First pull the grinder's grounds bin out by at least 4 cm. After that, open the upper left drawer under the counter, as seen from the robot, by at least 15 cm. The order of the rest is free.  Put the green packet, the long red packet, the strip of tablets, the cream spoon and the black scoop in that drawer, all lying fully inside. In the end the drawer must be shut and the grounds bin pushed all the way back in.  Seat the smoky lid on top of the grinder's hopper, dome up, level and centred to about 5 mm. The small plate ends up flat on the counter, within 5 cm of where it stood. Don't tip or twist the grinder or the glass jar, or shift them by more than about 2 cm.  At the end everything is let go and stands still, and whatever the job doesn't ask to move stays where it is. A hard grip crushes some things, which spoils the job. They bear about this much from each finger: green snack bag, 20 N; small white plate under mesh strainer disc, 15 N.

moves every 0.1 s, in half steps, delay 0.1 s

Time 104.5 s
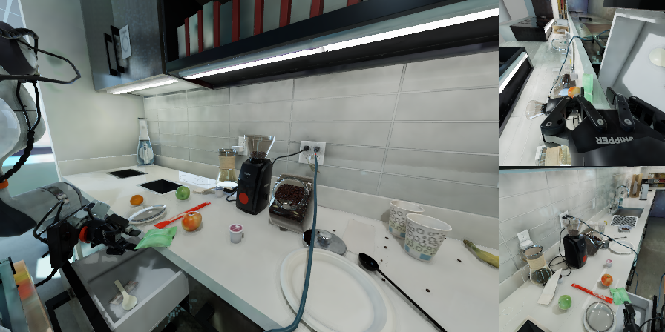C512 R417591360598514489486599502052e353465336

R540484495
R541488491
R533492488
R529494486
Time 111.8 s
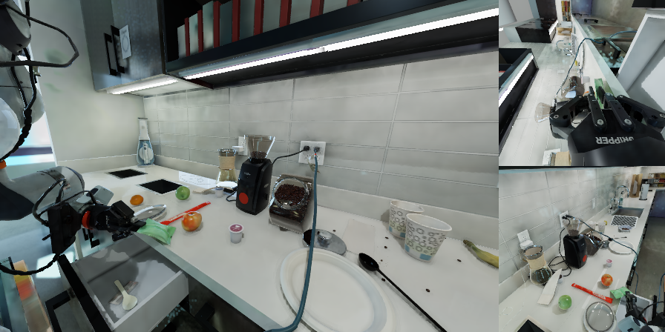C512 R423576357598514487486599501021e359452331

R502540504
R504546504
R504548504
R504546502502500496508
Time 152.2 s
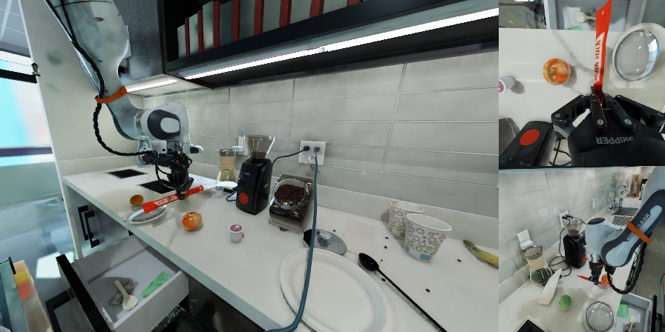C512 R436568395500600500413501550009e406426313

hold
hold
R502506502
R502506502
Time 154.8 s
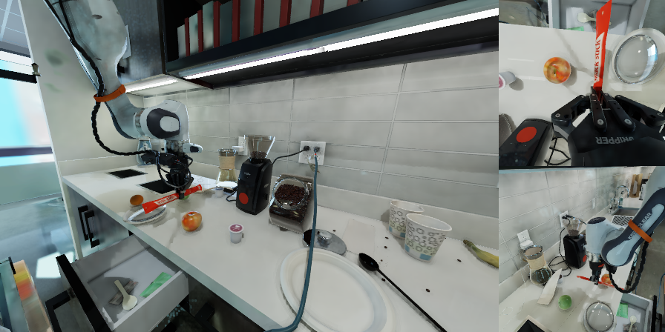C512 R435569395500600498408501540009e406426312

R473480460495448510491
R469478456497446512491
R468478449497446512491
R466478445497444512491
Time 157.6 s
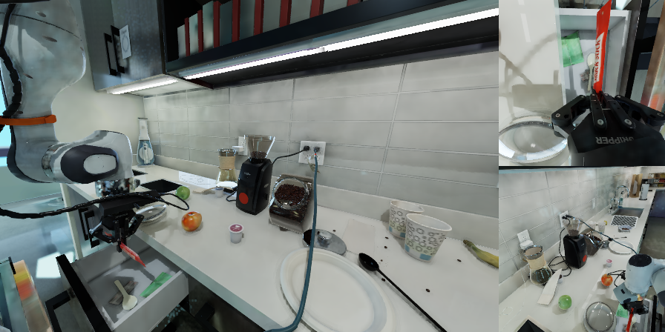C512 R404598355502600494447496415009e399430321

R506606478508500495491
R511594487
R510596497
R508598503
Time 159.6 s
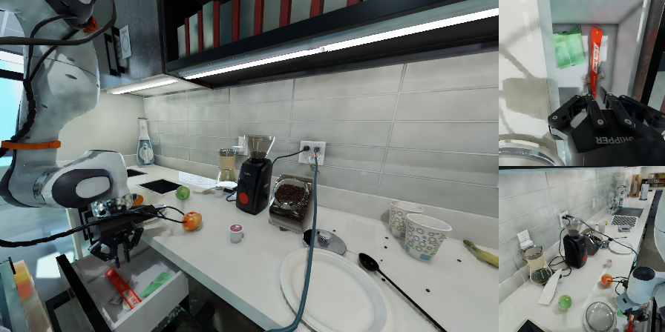C512 R406603355504600492447495415023e398435327

R515330517472500522500
R505372510481500519500
R502418502489500513500
R499462490496498506500
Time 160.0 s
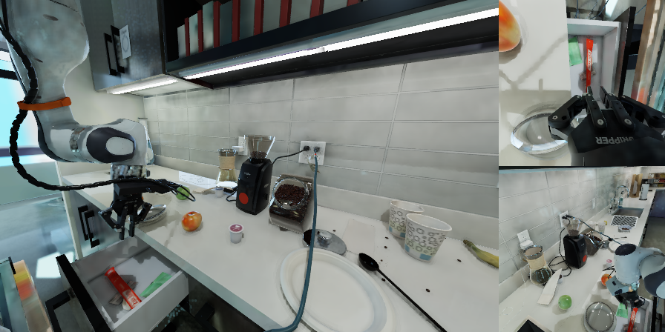C512 R408582359495598481447482417023e402424307

R497490482
R499498482
R499498484
R499498486
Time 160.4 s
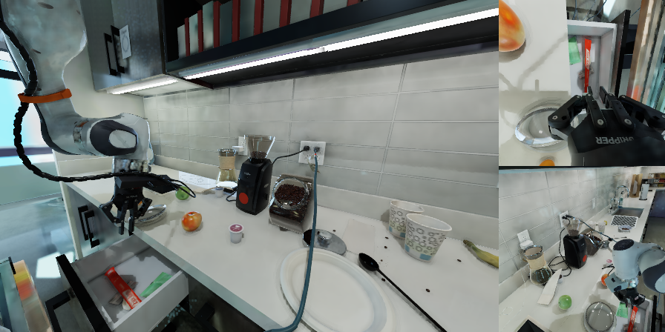C512 R408582358495598480448480417023e403423303

R499496492
R498494496
R498494498
R498494500
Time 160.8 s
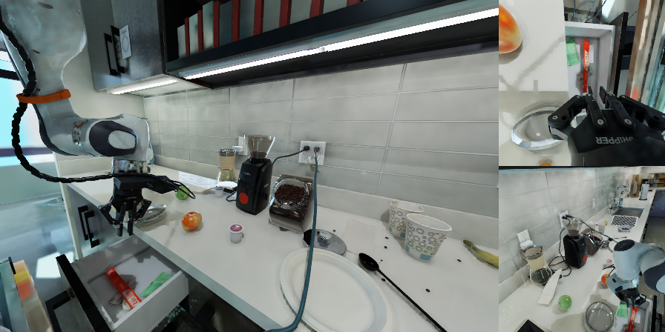C512 R408582357495598479448480417023e403422303

R498494500
hold
hold
hold
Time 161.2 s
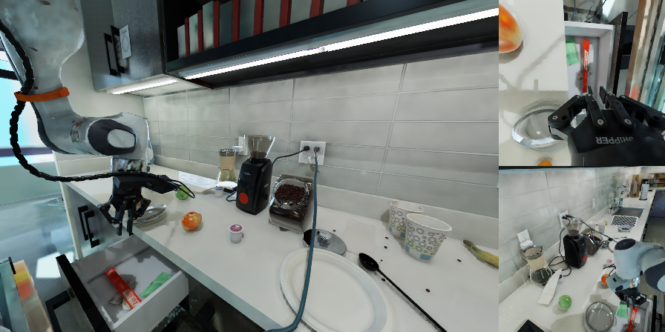C512 R407581357494598480448480417023e403422302

hold
hold
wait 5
R497496514500516498477
R492490525500534496478
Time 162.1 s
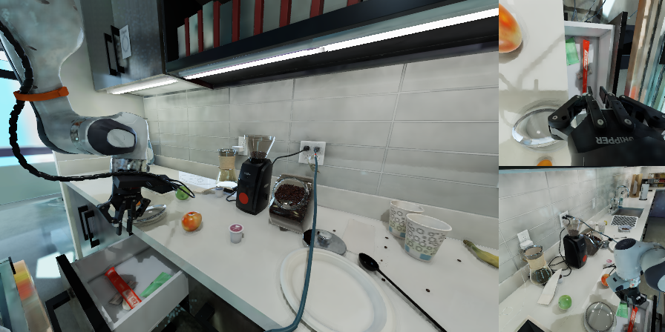C512 R407581357494598480448480417020e403422301

R485484537500548494480
R481480545502556494489
R474476548502558494500
R470476550502560496500
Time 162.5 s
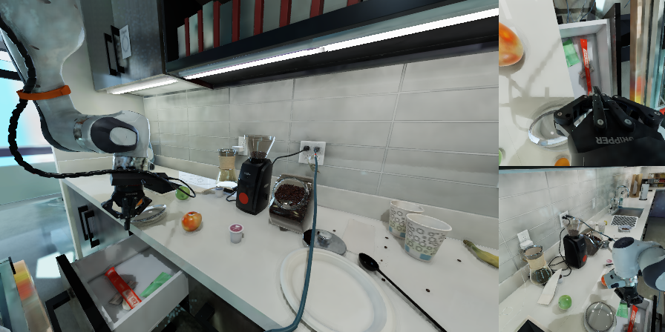C512 R407579361494598482430483431000e403422301

R466476550502562496500
R466476550502562496500
R466478550502562496500
R466480550500562496500
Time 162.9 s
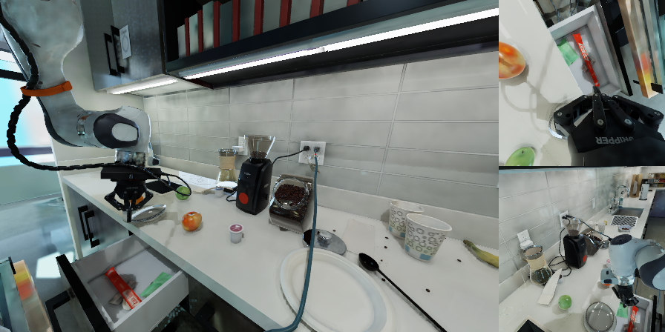C512 R405576367493599486413487453000e403422301

R464484551500562496500
R464486551500562496500
R464490553500562496500
R464494553500562496500
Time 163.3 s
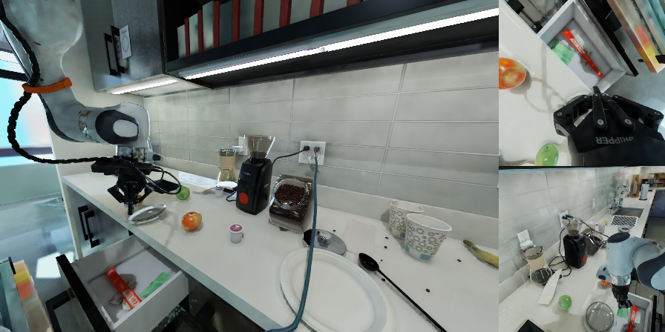C512 R402573374493599490403491479000e402422301

R464500553500562496500
R464506555500562496500
R466512558500562496500
R465514562500562494500
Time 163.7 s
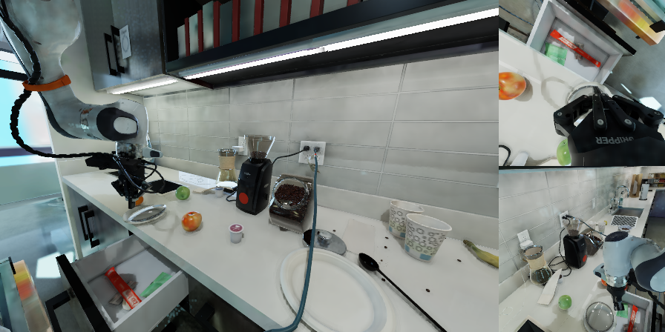C512 R399571379493599493401493508000e401422302

R465518564502560494500
R465518566502560494500
R465520566502560494500
R467520566502562494500
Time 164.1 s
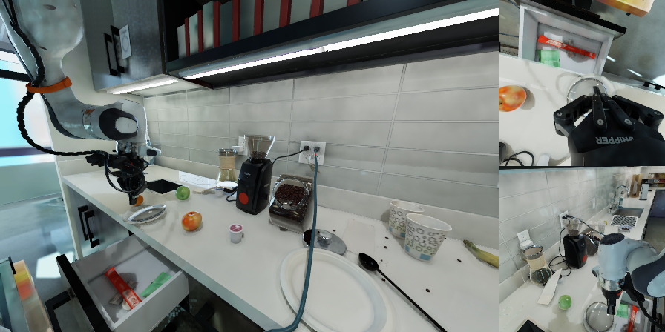C512 R395571386494600495406496535000e399423305

R467520566503562492500
R467520566503560492500
R474520550502544494500
R478520549502540494500
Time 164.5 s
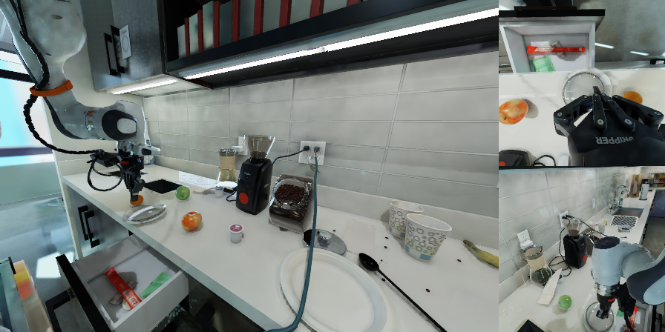C512 R391571393495600497419498559000e397425309

R483520545502538494500
R485518545502538494500
R487518537502528494500
R489518535502524494500
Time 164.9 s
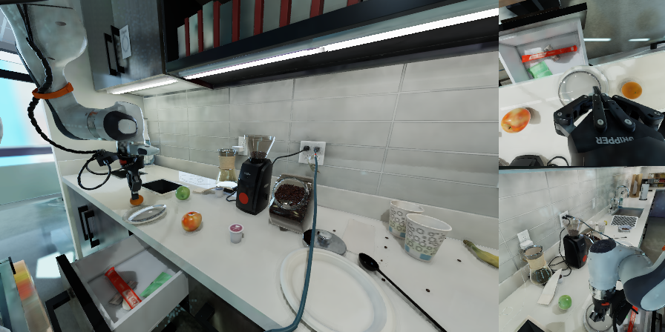C512 R390571397497600498430499571000e396426312

R490518533502522494500
R490516533502524494500
R487516535502524494500
R487516535502526494500
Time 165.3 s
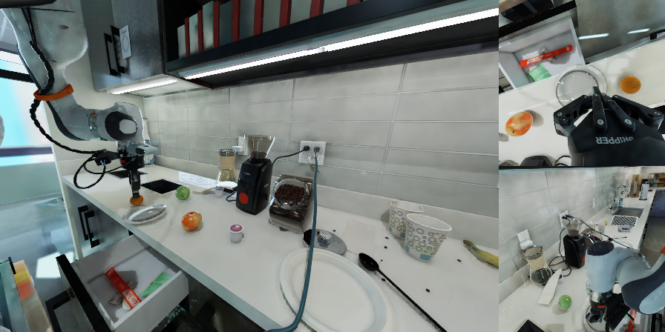C512 R389571399498600499437499578000e394426314

R488518529500520496500
R490518523500514496500
R495518518500508498500
R495516514500506498500
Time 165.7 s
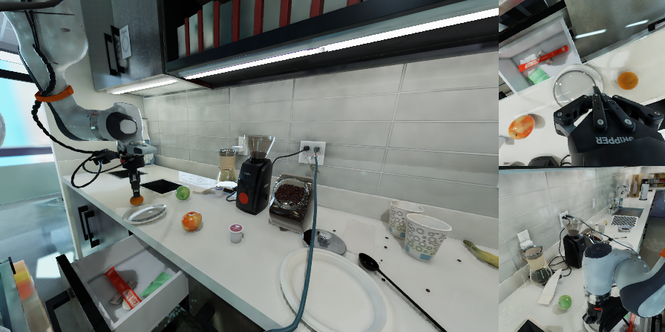C512 R388571401499600500443500582000e394427315

R495516512
R493514512
R493514512
R495512510
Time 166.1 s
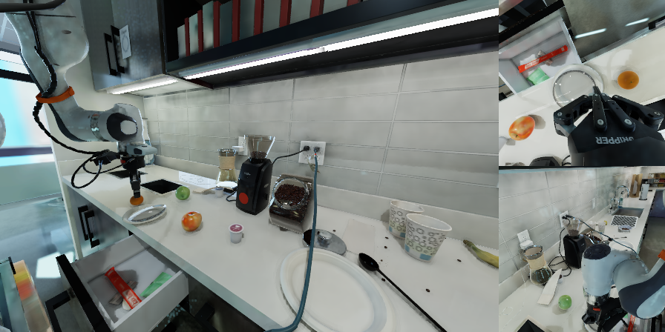C512 R388572402500600499444500583000e393428316

R497508508
R500502504
hold
R498496500
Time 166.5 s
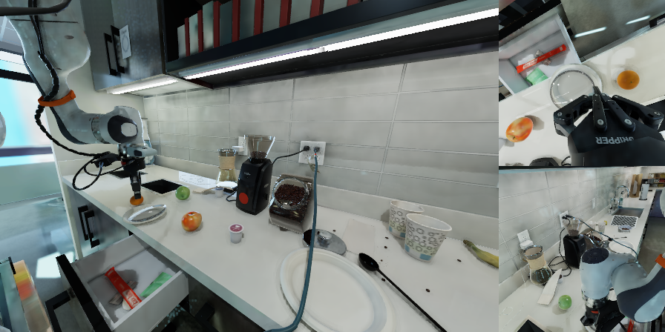C512 R387574403500600500444500583000e392429318

R498496498
R498496498
R498496496
R498496496
R498496496
R498496496
R498496496
R496524496
R496554494
R496554494
R498560494
R502558498
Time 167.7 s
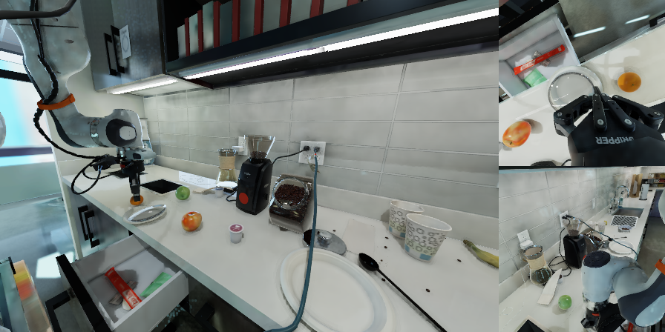C512 R386578402500600500445500583000e391430320

R504548500
R504540502
R504532504
R502528504
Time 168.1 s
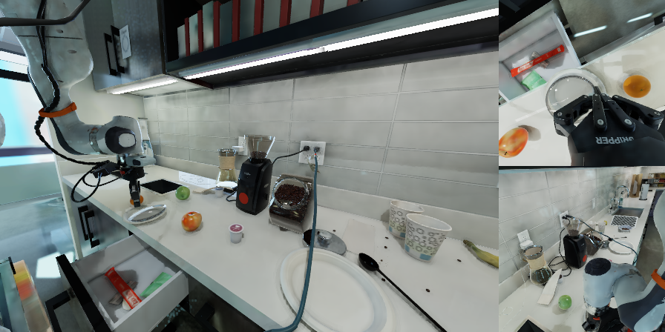C512 R387583402501600500445500584000e390432323

R507524513
R513520519
R518520525
R522520530
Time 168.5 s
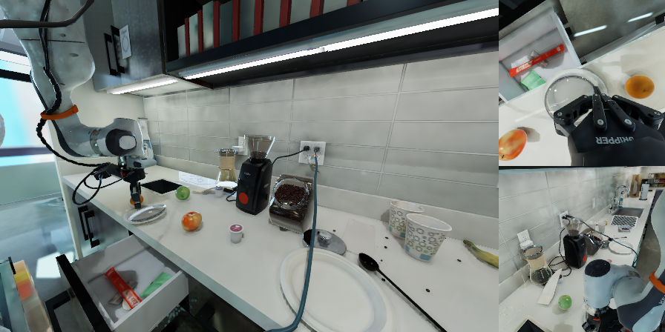C512 R388584403500600500445500584000e390433325

R520520530
R518520525
R514520521
R515520519
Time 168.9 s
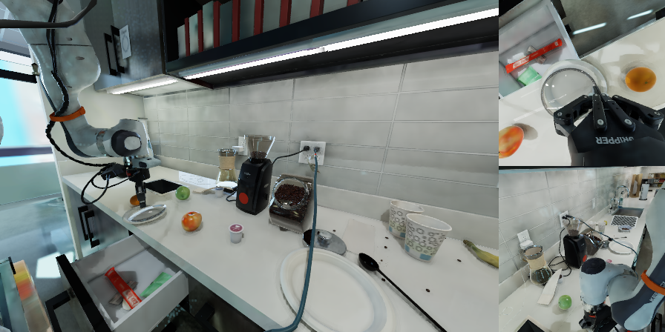C512 R391585406501600501446499584000e390434327

R515518517
R517520515
R513518511
R507518509
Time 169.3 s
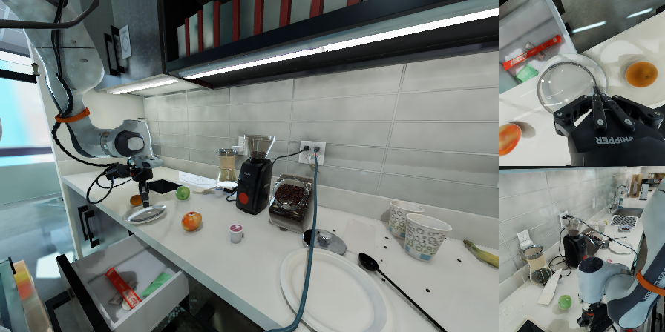C512 R393585408501600502446499584000e391435328

R504518504496496502500
R502518502496496502500
R502516502496496502500
R502516502496498502500
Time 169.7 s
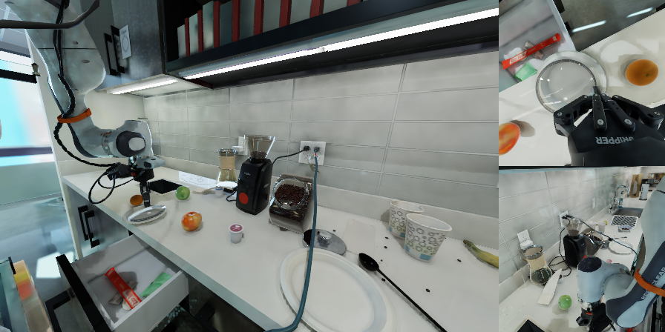C512 R393585408500600502445499584000e391435328

R502516502
R502512500
R502508498
R502506494
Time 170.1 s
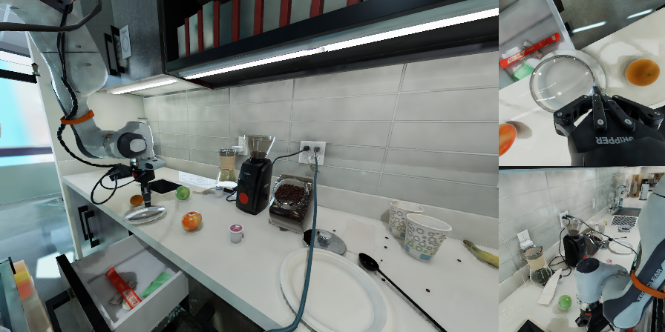C512 R393587409500600501445499583000e391436330

R502506494
R502506494
R502506494
R502506494
R502506494
R502504494
R502504494
R502504494
R503504492498500500514
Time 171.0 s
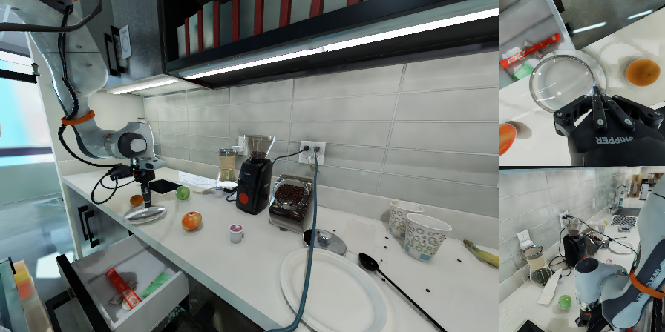C512 R393587409500600500445499583000e391436330

R505504490498500500505
R505504490498500500509
R503506492
R503506492500498500511
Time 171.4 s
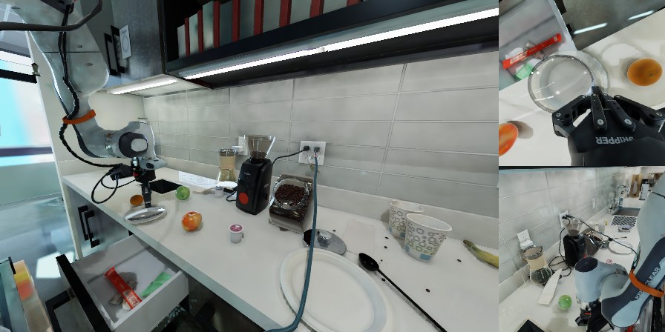C512 R393586408499600499445500583011e391436330

R505506490502498500507
R505506490502498498505
R503508492
R503508492
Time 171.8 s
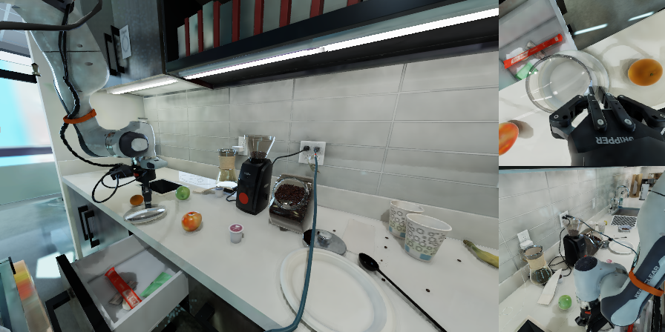C512 R394586408499600499444501583017e391436329

R503508492
R503508492
R503508492
R503508492
R503508492
R503508492
R503508492
R503508492
R503508492
R503508492
R503508492
R503508492
R503506492
R503504490
R503504490502500498506
R503504488502500498506
R503504490502500498505
R503504492
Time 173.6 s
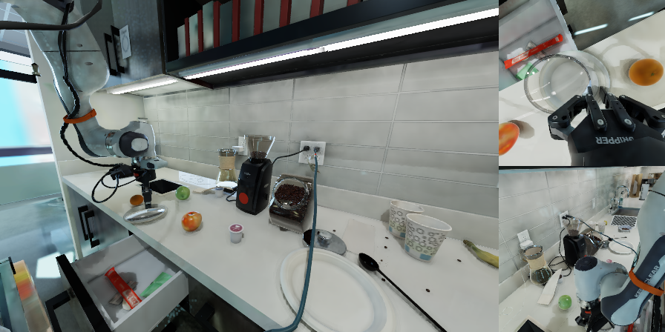C512 R394586408499600498444501583023e392436329

R503504492
R503504492
R503504492
R503504492
R503504492
R503504492
R503504492
R503504492
R503504492
R503504492
R503504492
R503504492
R503504492
R503478492
R500450494
R512422479512500505538
R521392465521500510538
R532390446535500519535
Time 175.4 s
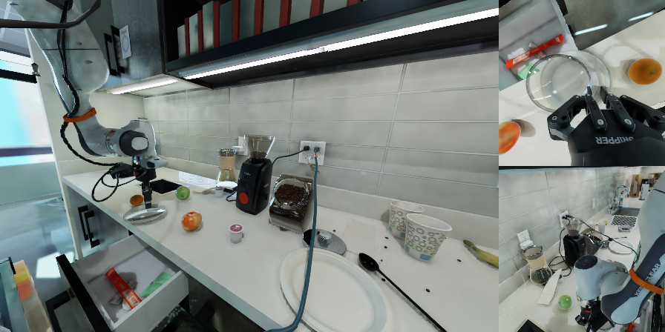C512 R395583407498600500444499583034e393433326

R537398433546502525526
R542414419552500530518
R545426413554500528509
R546434415556500526500e525456382
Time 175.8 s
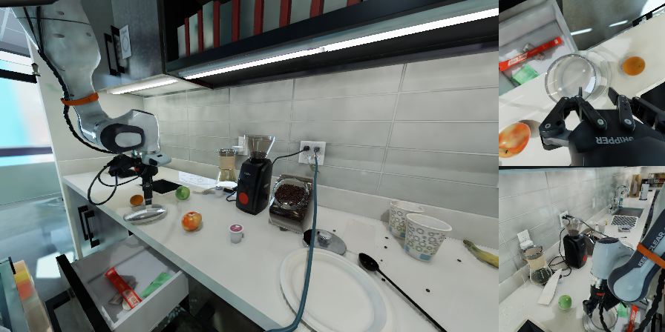C512 R400575399482597518448475582061e399427314

R548438419558500524500e524462385
R550448421562502527500e530468392
R548456421566502529500e536472398
R542468425570502533500e540478415
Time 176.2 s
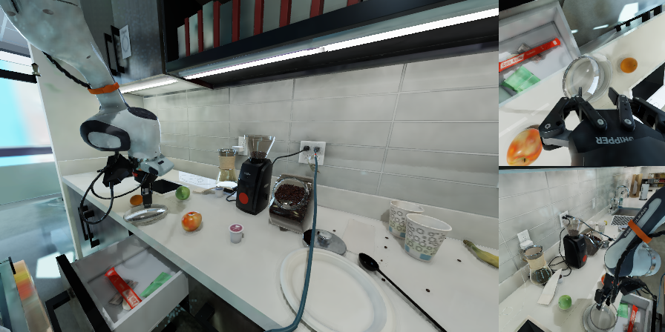C512 R405572390472589535453456576060e402424307

R539476431574504536500e547484437
R536486441572504533500e551494468
R534494448564506527500
R527500458549506520500
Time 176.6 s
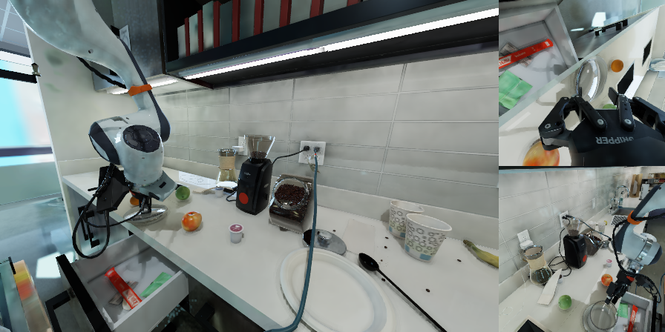C512 R409572382457568560464426557060e407423305

R512504471527504510500
R499508480519500509500
R493510485515498509500
R495510482513500511500
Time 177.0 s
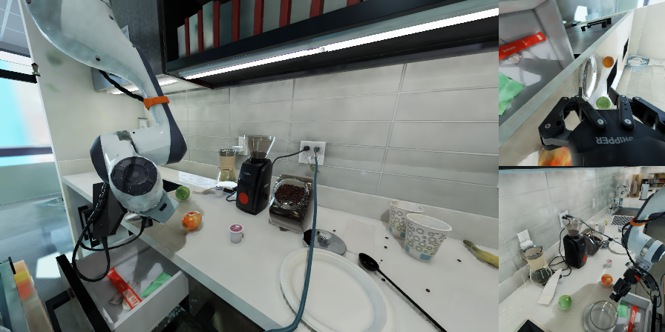C512 R411574379455555570469417546060e412425309

R502514478511500509500e532518532
R504514476511502509500e536520533
R502512478511500509500
R497508480509498509500
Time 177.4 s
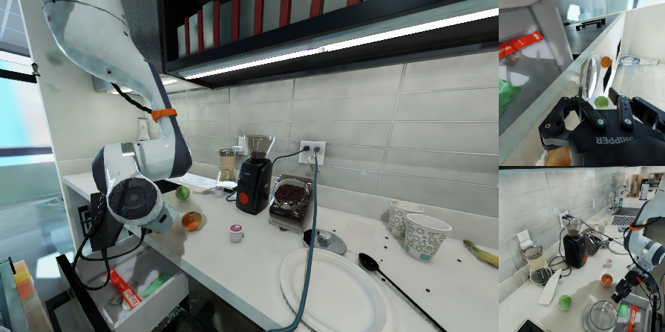C512 R413576377454548575474412541060e416428315

R491506483506496506500
R487502489502494506500
R486498493500494504500
R488494493498494504500
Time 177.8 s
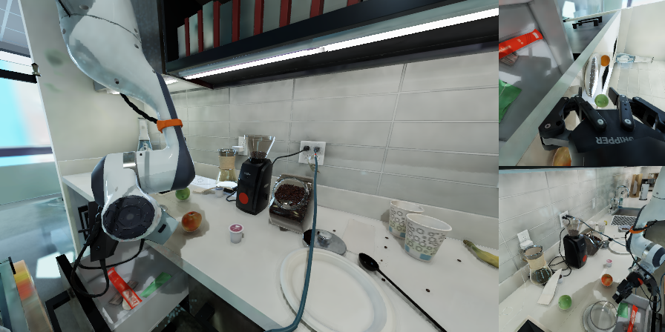C512 R413577376454545576476411538060e419431318

R488492493498494502500
R490492493
R494492496
R498492498
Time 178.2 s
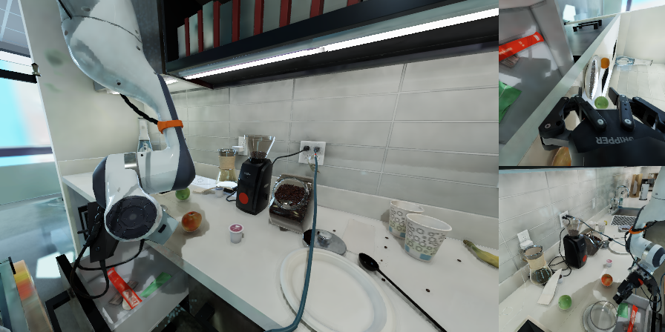C512 R412578375452545575475411538060e419431318

R500492500
R502492500
R502494498
R502498496
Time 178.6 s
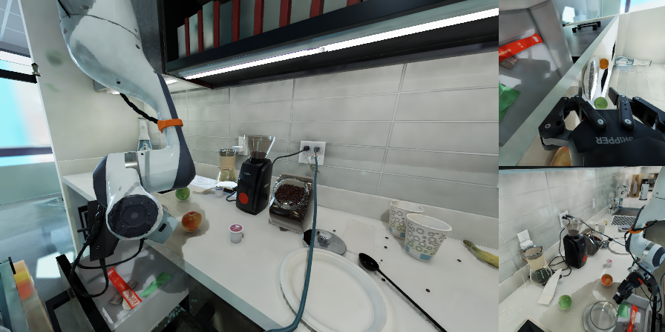C512 R412576376451545575476411538060e419430318

R500500494
R498500494
R498502494
hold
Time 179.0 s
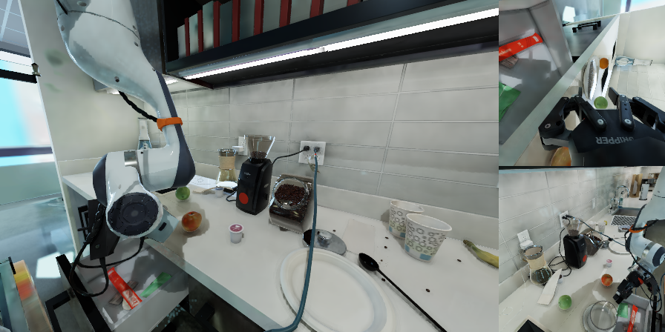C512 R412576375451545575476411538060e419430317

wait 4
R497512512
R492524521
R486528529
R481532539
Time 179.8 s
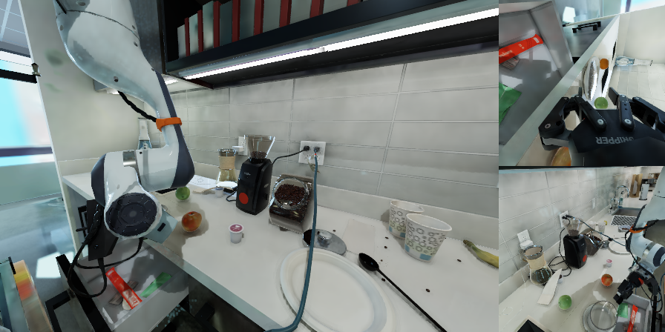C512 R411577376452545575476411539060e418430317

R479532543
R477530542
R477528542
R479526543
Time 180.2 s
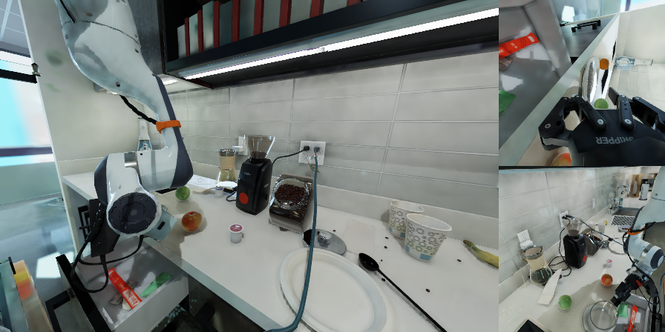C512 R409578380451545575476411538060e418431320

R484512533
R490500525
R492496521502502500490
R492492523506502502490
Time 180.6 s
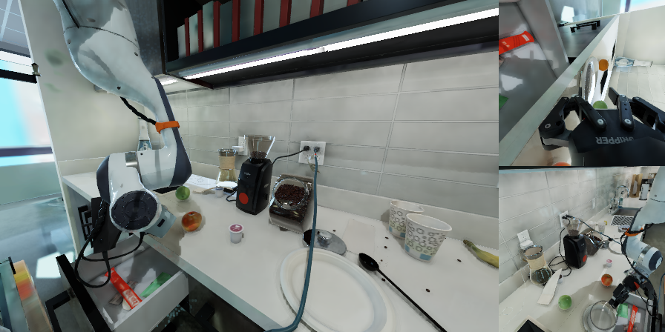C512 R407578382451545575475411537058e417431321

R490486523510502507480
R490480521513502509488
R491476519515502511490
R493476516517502511500
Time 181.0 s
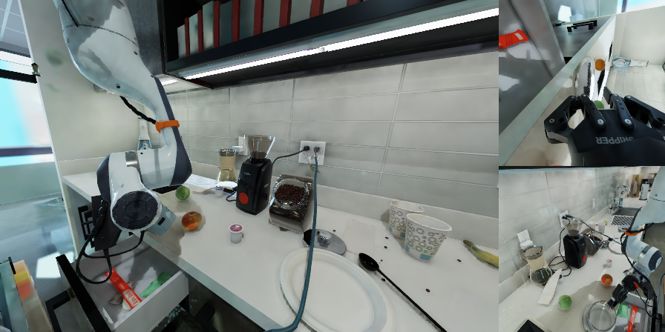C512 R406575384450540576478409534038e417431320

R493478514519502513490
R491478511523500514490
R491482511525500514490
R491486509525500514500
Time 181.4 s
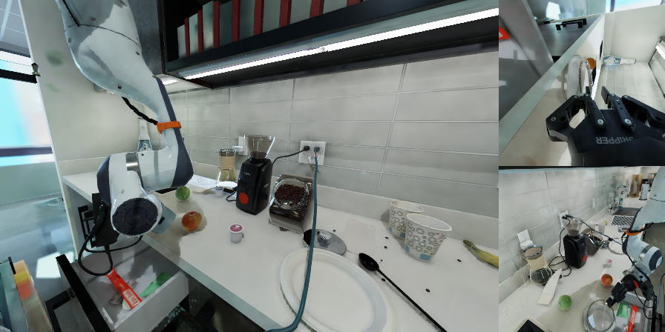C512 R405569387448530580484405525028e418432321

R491500511519500511500
R491512513512498507500
R491516511508498503500
R493516514506496500500
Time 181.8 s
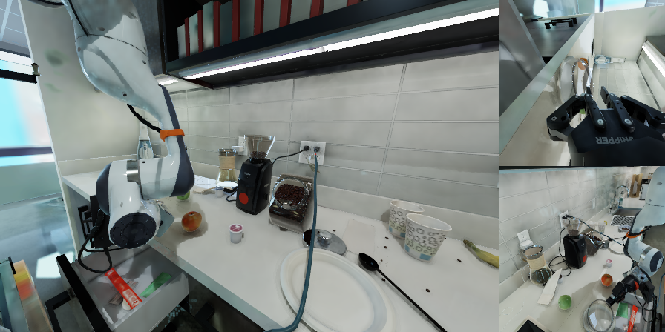C512 R404568387448523582489403520028e420434324

R493512514506498500472
R495512512506498500472
R493512512504498500475
R495512510504498500484
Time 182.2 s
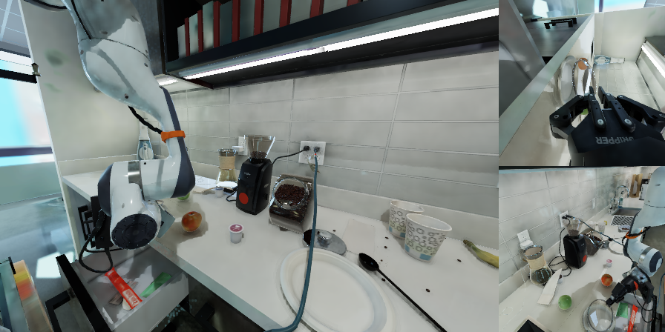C512 R404568387448522582489402519010e421435325

R495512510504498500491
R498510506502500500491
R500508504500500500491
R502506502
